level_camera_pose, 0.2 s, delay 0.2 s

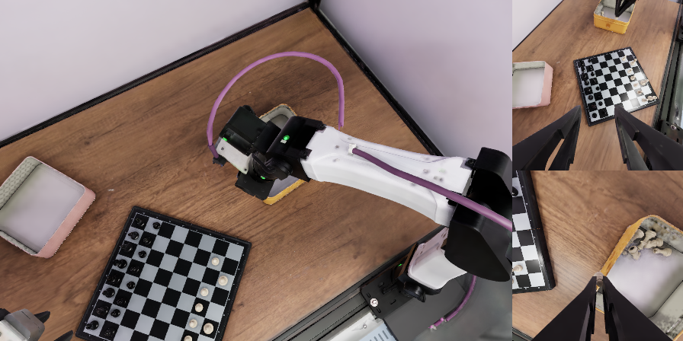R -4 658 224, -27 96 12, 41 1 91, 7. L -295 547 -54, 38 75 55, 83 -2 -56, 43. Camera 750, 1 94 34, 100 -2 0
R499665306473596512541501591007 L426637236538575555583498444043

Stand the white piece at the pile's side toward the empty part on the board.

R492661290469594514542501591002
